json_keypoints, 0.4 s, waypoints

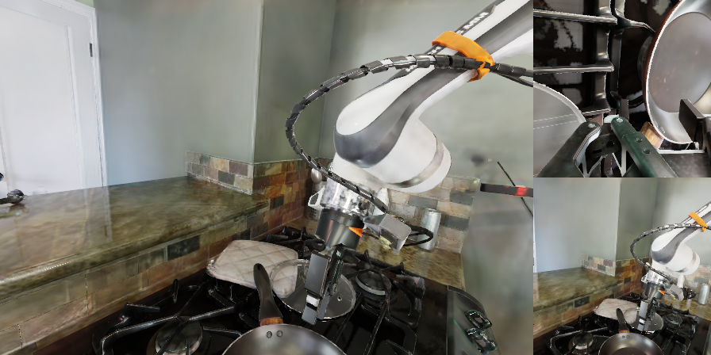R 414 94 121, -2 48 -88, -8 88 48, 51. Camera 294 402 400, 60 -78 -19, -78 -62 7
{"arm": {"points": [416.3, 37.5, 226.1, 416.9, 63.2, 103.6, 411.1, 125.8, 137.5]}}

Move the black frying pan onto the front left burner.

{"arm": {"points": [409.4, 26.2, 301.1, 409.3, 34.0, 169.7, 402.2, 129.7, 220.1]}}
